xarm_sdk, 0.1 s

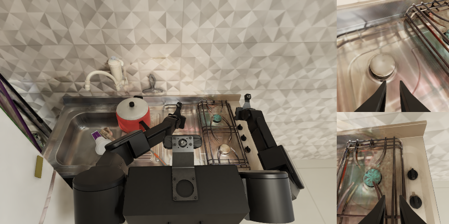R 587 -363 270, 74 10 -66, 1 -99 -14, 19. L 600 -43 206, 71 -36 -61, -41 -91 6, 18. Camera -188 34 1092, 69 0 -72, -1 -100 0
right.set_servo_cartesian([587.2, -363.2, 270.4, -168.4, -47.5, -8.2])
right.set_gripper_position(160)
left.set_servo_cartesian([600.5, -42.8, 205.7, 174.3, -52.0, -19.5])
left.set_gripper_position(155)

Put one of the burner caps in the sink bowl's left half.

right.set_gripper_position(171)
left.set_servo_cartesian([610.1, -35.2, 205.5, 177.9, -52.2, -22.8])
left.set_gripper_position(168)
